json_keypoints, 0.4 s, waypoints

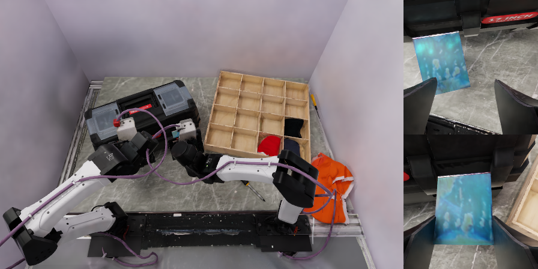R 278 65 144, 89 27 -36, 30 -95 2, 65. L 196 225 187, 67 19 -72, 30 -95 2, 73. Camera -178 11 956, 52 -2 -86, -1 -100 1
{"right": {"points": [171.4, 32.3, 187.6, 265.5, 105.9, 143.4, 291.2, 24.6, 145.1]}, "left": {"points": [115.1, 201.8, 273.1, 209.6, 180.5, 188.4, 181.9, 269.2, 186.1]}}

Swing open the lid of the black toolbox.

{"right": {"points": [171.4, 32.3, 187.8, 268.5, 96.2, 143.6, 288.1, 34.1, 145.0]}, "left": {"points": [118.9, 195.2, 242.7, 234.0, 192.8, 200.3, 223.2, 242.4, 198.5]}}
